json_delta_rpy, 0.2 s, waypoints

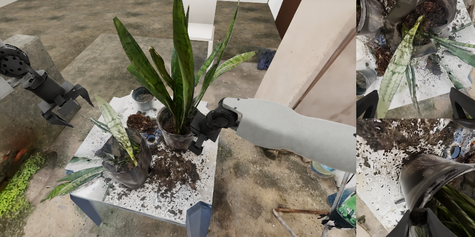R 547 -1 193, 28 32 -90, 38 83 41, 18. L 522 373 331, 7 -32 -94, -74 61 -27, 84. Base. Camera 157 60 743, 65 1 -76, 1 -100 0

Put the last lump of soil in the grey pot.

{"right": {"position": {"x": 24.5, "y": -22.4, "z": 15.6}, "rotation": {"roll": 2.4, "pitch": -2.8, "yaw": 0.6}, "grip": 0.19}, "left": {"position": {"x": -0.2, "y": 0.2, "z": 0.2}, "rotation": {"roll": 0.1, "pitch": 0.0, "yaw": 0.0}, "grip": 0.94}}
